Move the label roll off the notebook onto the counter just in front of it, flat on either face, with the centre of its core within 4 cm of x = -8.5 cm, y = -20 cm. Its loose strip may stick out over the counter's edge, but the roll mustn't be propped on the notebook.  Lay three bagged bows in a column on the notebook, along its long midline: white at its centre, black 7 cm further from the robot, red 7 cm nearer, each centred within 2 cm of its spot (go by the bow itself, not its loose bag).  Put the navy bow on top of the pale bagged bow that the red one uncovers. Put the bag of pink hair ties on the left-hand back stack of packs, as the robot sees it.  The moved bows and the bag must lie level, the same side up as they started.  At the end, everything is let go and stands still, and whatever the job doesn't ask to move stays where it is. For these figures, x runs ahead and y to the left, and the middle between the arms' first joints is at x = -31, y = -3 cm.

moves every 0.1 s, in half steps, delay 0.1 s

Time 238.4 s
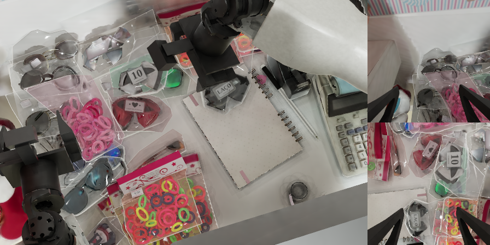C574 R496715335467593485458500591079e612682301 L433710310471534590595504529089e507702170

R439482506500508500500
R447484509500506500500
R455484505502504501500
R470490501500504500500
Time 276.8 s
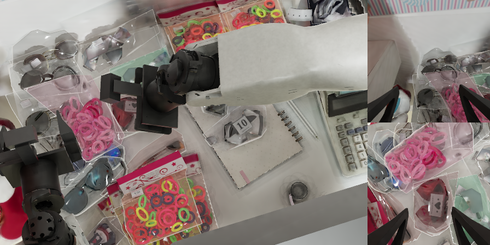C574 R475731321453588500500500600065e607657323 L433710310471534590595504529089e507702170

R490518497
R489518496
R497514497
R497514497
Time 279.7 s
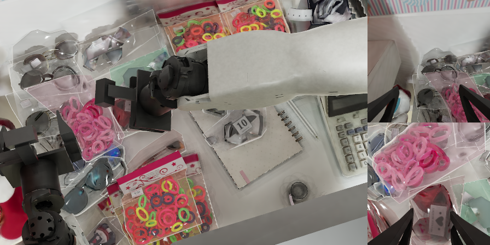C574 R472736321453588500500500600049e604659323 L433710310471534590595504529089e507702170

R518444497500496500500
R532426491501494503500
R556448494502488501500
R571480493502482501500
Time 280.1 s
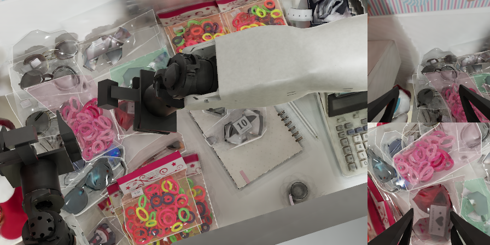C574 R477725317452588496494501600049e609655324 L433710310471534590595504529089e507702170

R573500489502482501500
R571498493502484501500
R569496488502482501500e566486477
R566494489502484501500e566496470
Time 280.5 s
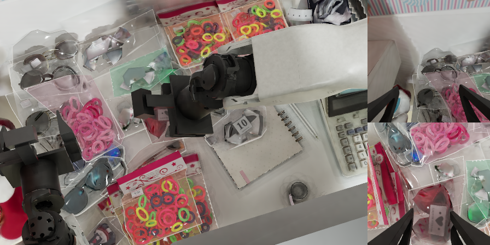C574 R492727313454588490479501598049e621648322 L433710310471534590595504529089e507702170

R566498489502486501500
R580512472497482497500
R571502480498482499500e564496463
R564490495501484503500e566502456
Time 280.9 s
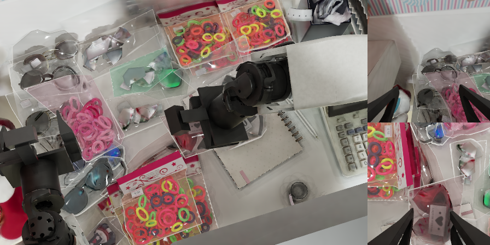C574 R505728308457588483467502594048e633646317 L433710310471534590595504529089e507702170

R569496494503484503500e567500452
R583516467497484497500
R578516470497484497500
R571506480500480500500e556492455
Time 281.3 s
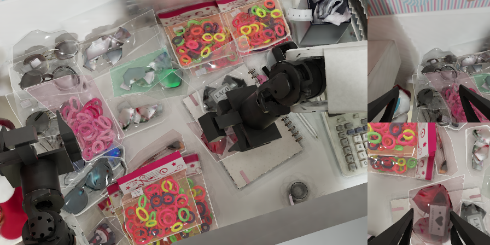C574 R520729305458588478457502590048e644645309 L433710310471534590595504529089e507702170

R561498492501482503500e553500451
R558512489501488503500e550506446
R564536468495494496500
R551536472
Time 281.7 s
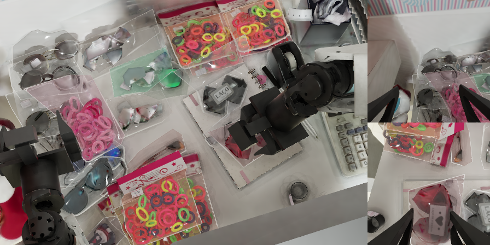C574 R530731303460588475448500585048e652644302 L433710310471534590595504529089e507702170

R527528487
R512522502e510522474
R506522502e506526475
R511526493e505524476
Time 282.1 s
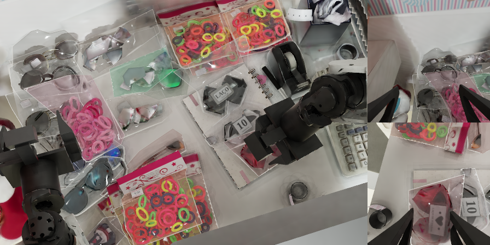C574 R533734304459588477448498585048e655645298 L433710310471534590595504529089e507702170

R512524481
R503514490
R497510503
R495510509
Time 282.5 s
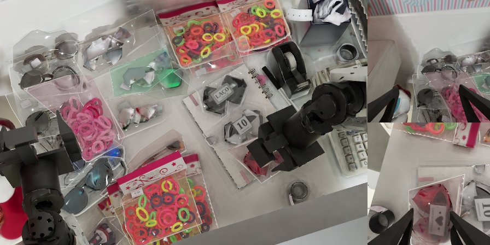C574 R535739300460588474448501585048e656648295 L433710310471534590595504529089e507702170

R496512505
R496510505
R497504503e500512492
Re500510492
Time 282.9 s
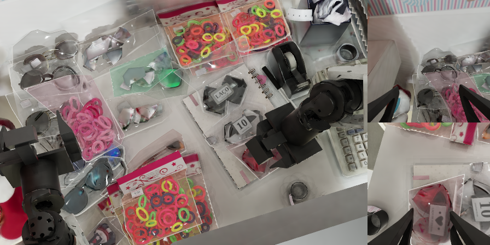C574 R535740302460588475448500585048e655649295 L433710310471534590595504529089e507702170

R501504496
R502504494
hold
hold
R501502498500500500519
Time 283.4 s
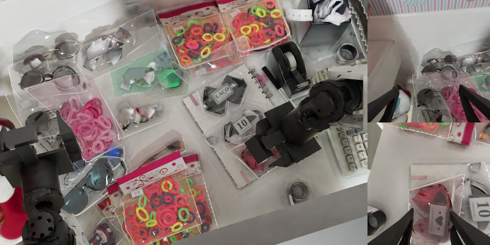C574 R535740302459588476448499585048e655650295 L433710310471534590595504529089e507702170

R501502498500500500519
R500500500500500500514
R497498503
R497498503
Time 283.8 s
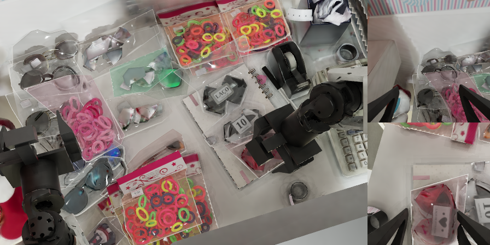C574 R535741301460588475448500585066e655650295 L433710310471534590595504529089e507702170

R497498503
R499498504
R499486504
R499474504
R499466504
R499464504
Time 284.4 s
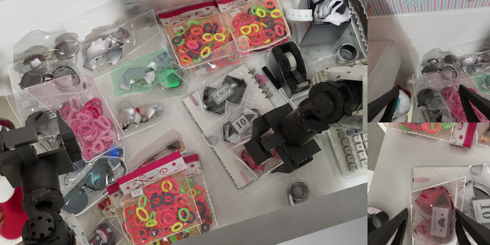C574 R534738301459588474447500585066e656649295 L433710310471534590595504529089e507702170

R504452508
R506438506
R521426519
R535426536
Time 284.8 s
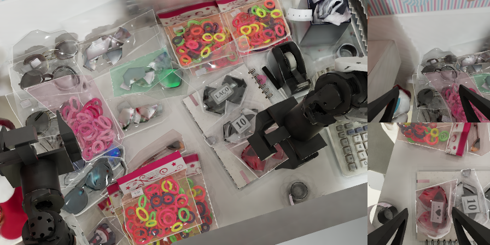C574 R535727302460588474447501585066e659644294 L433710310471534590595504529089e507702170

R549436551
R555444559
R534468538
R514488517
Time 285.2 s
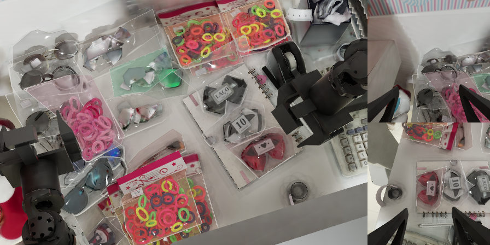C574 R545716312460588475448500585066e664636292 L433710310471534590595504529089e507702170

R501500498
R498502493
hold
hold
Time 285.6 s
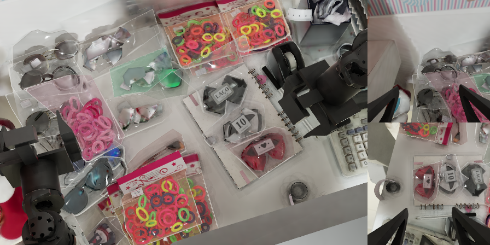C574 R545716312460588476448500585066e665635291 L433710310471534590595504529089e507702170

L499500502e497500501
L501498509501496498500e494502500
L505494516504492495500e485504502
L513492525504490493500e477508501
L514494529502488492500e470510503
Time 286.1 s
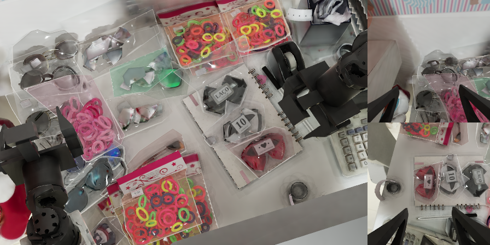C574 R545716312460588476448500585066e665635291 L434709312466533588594501535089e505703170

L516498528501486490500e465512506
L523502528499486489500e459512504
L530510526495486488500e456512505
L534518519491486489500e453512504
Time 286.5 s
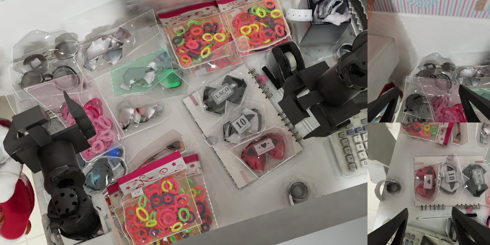C574 R545716312460588476448500585066e665635291 L438710317459536584588493546089e498704171

L538524514488486490500e452510506
L540530506484488491500e453510504
L540534498481490494500e453508504
L538534493480492496500e455508505
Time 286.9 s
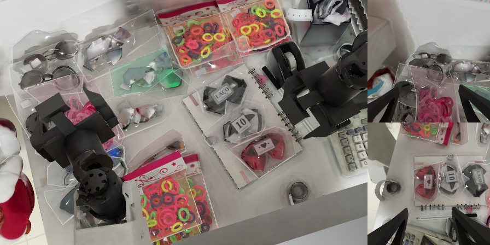C574 R545716312460588476448500585066e665635291 L447716318454548574582492556089e490706172

L535532488480494498500e459506504
L530530484482496498500e463504503
L525524487485496500500e468504503
L518520489487498500500e476502503
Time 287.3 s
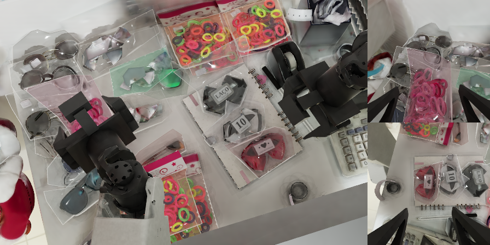C574 R545716312460588476448500585066e665635291 L454722315451558566579498561089e484707172

L510512495491500501500e484502503
L503504499e493500502
hold
hold
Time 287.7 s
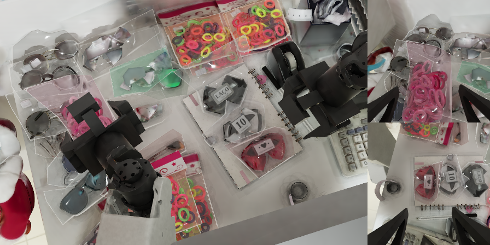C574 R545716312460588476448500585066e665635291 L455723314451560563579501561089e481707173

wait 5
L498504499
L494510500
L492512500500502500500e533496496
L493512502e543496497
L492512498500498500500
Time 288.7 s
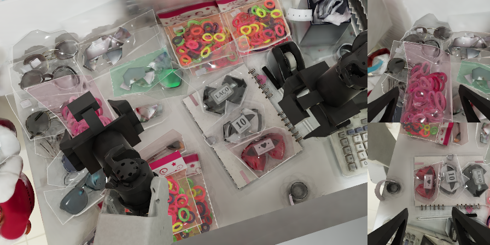C574 R545716312460588476448500585066e665635291 L452724315450559564580502560089e482707173

L507518498
L496522499500502500500e514498496
L489526501e517498499
L491530501
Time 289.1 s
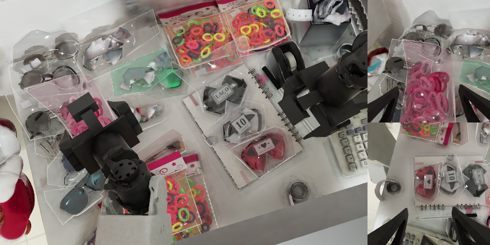C574 R545716312460588476448500585066e665635291 L452728316452559565581502558089e486707173

L499526504
L501520504
L497510501
L497510501
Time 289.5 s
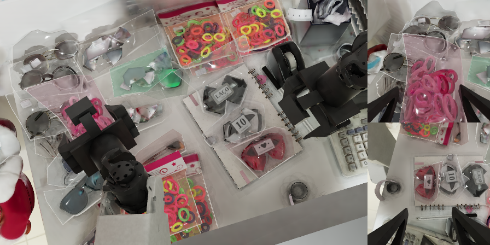C574 R545716312460588476448500585066e665635291 L452733316452560564581502559089e487707173

L497510501e512500502
L497514501e512500502
L499514502
L499512502
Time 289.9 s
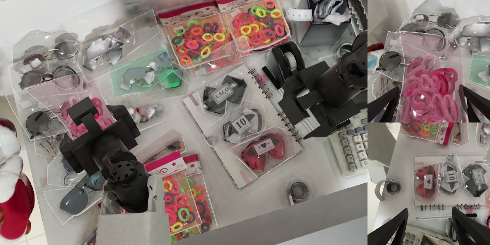C574 R545716312460588476448500585066e665635291 L452735316453560564581502558089e487707173

L497504501
hold
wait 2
L498498499500500500494
L498498499500500500494
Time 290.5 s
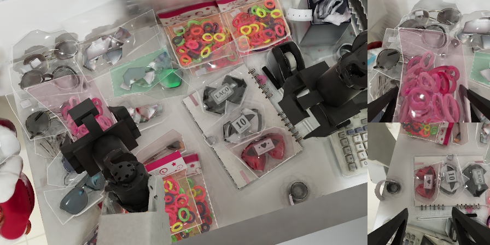C574 R545716312460588476448500585066e665635291 L452736316453560564581502558087e488707173

L500500500500500500488
L500500500500500500488
L500500500500500500488
L500500500500500500488
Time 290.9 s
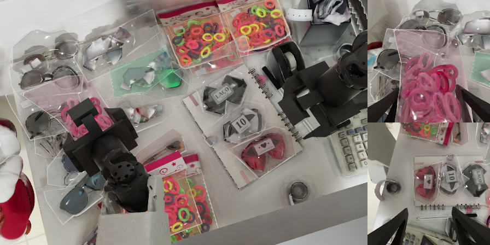C574 R545716312460588476448500585066e665635291 L452736316453560564581502558078e488707173

L500500500500500500494
L500500500500500500494
L499482502500500500494
L499464504500500500504
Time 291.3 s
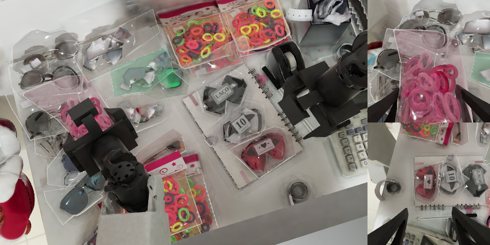C574 R545716312460588476448500585066e665635291 L452736316453560564581502558078e488707174

L510432509
L518412516
L538434533504510499500
L559468546504522499500
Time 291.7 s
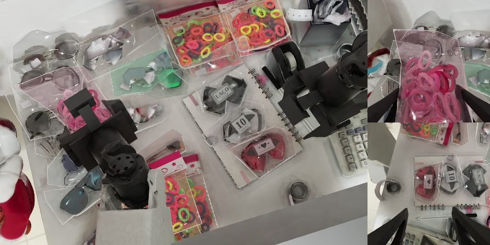C574 R545716312460588476448500585066e665635291 L455722319453560565582501558078e489708176

L558496543500524500500
L549504538497522501500
L551500543499520502500
L553498546502520501500
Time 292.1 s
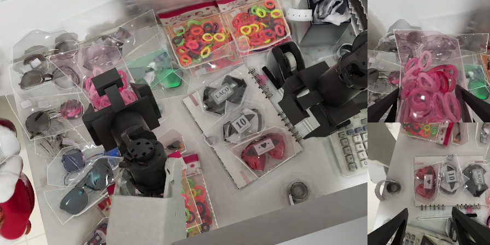C574 R545716312460588476448500585066e665635291 L467722327465560572590501544078e486709182

L559500548500522500500
L555502546499522502500e456510541
L553500546501520503500e451508543
L550500547501520503500
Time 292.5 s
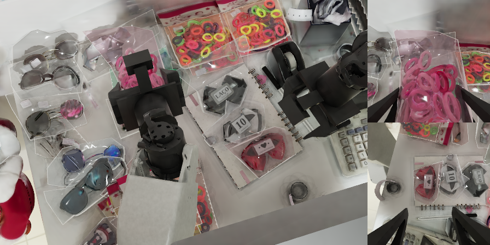C574 R545716312460588476448500585066e665635291 L481723336477561576596500528078e481711189

L550500547501522503500
L553500546500522500500
L557498547500522500500
L559500548500522500500e457500558
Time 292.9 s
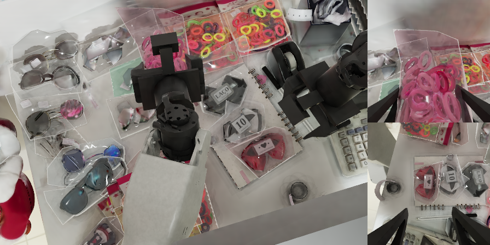C574 R545716312460588476448500585066e665635291 L491723345488560579599500514078e474711198

L555502546499522502500e452498560
L543510543501516503500
L532516539501508503500
L533522529501506503500
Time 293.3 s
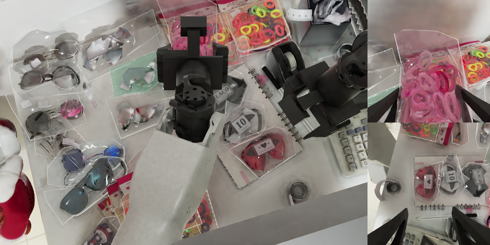C574 R545716312460588476448500585066e665635291 L500726353497560580600502503078e469711207

L527510515e483498526
L516514509e478498516
L505520510
L494524513
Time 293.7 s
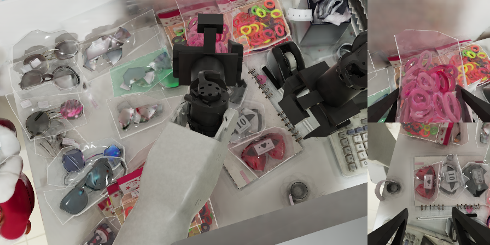C574 R545716312460588476448500585066e665635291 L508729355501560580600500499078e469711211

L500522506
L501512503
L499510504e481498509
L499512504e478498510
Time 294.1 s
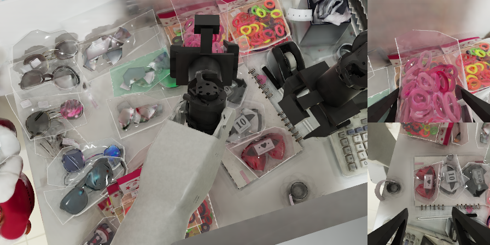C574 R545716312460588476448500585066e665635291 L507732355499560580600501500078e468711212

L496514505
L490516505
L493514502
L496506501
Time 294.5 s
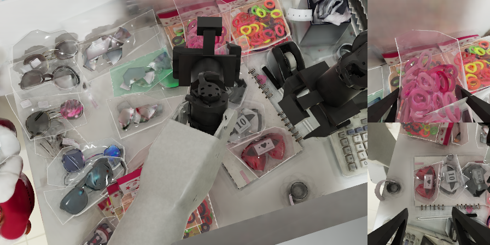C574 R545716312460588476448500585066e665635291 L508735356500560580600501500078e466711213

hold
hold
hold
L497500501500500500514
L499500502500500500512
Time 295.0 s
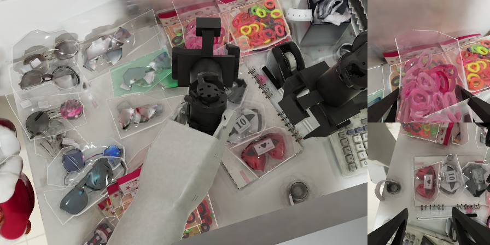C574 R545716312460588476448500585066e665635291 L507735356500560580600501500080e466711213

L499500502500500500509
hold
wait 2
L500486494
L499470489
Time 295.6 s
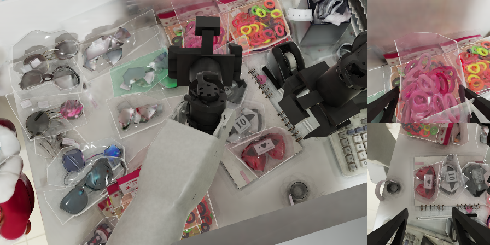C574 R545716312460588476448500585066e665635291 L507735356500560580600501500088e465711213

L500452487
L499446489
L494438473e475498492
L486428458498502499500e465496485
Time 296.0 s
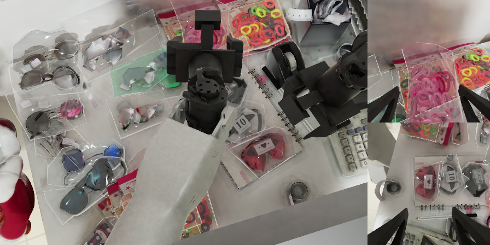C574 R545716312460588476448500585066e665635291 L506724354499560580600500501088e463711211

L472450443497508501500
L468480434497508501500
L467504423493508502500
L480512442493506502500e438488464
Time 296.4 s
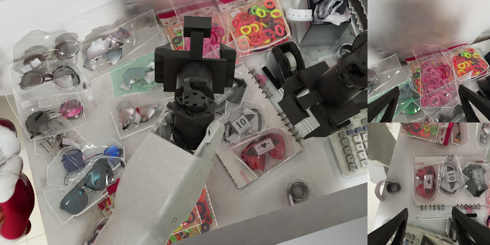C574 R545716312460588476448500585066e665635291 L500716342502561579600502496088e454709205

L483504447496506501500e430482470
L474496444497508501500
L458492434499506504500
L475504446497506503500
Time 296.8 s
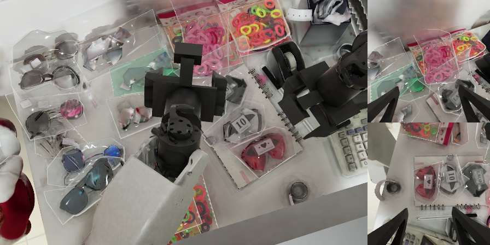C574 R545716312460588476448500585066e665635291 L495715332504562578600503492088e443706197

L485510441493508502500e433472465
L480504435494508500500e421464465
L470494428497510501500
L460498452500504506500
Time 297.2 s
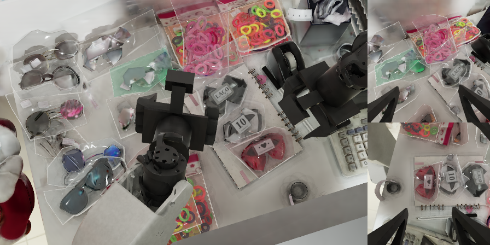C574 R545716312460588476448500585066e665635291 L491716319508565575599504486088e430700188

L472506447497504503500
L482504438494508498500e432452464
L478500424494510498500e414436459
L469506444494506505500e425444472
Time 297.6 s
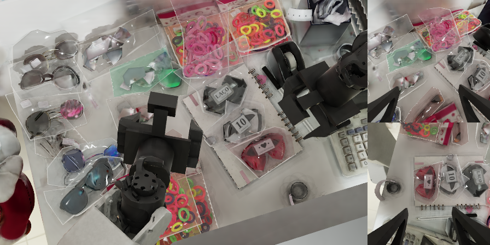C574 R545716312460588476448500585066e665635291 L489717308513567573598501481088e420693182

L462502446494510506500
L466500439492516504500
L468498427491518501500
L467506444492512506500e426424481
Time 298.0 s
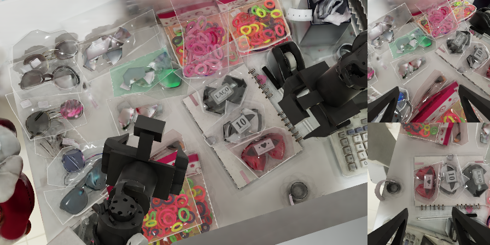C574 R545716312460588476448500585066e665635291 L483717298518570569596503472088e405680178

L467504446492512506500e428416490
L465498443492516504500
L457492436492518504500
L460500448492514506500e442410486
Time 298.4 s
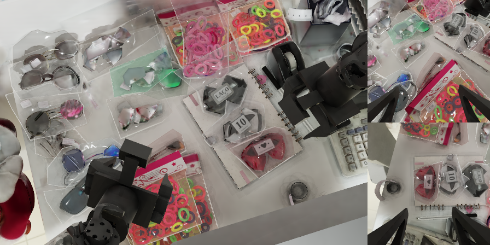C574 R545716312460588476448500585066e665635291 L477717289521574564593504464088e393665174

L464506441490516505500e445404487
L463500436491516503500
L461500429491518503500
L467504444490514505500e463406493
